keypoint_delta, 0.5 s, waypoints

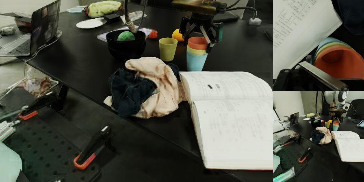R 213 284 646, -1 100 -1, -71 0 71, 84. Camera 375, -1 59 81, 100 3 0

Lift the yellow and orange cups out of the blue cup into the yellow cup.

R502500503503501503503500503
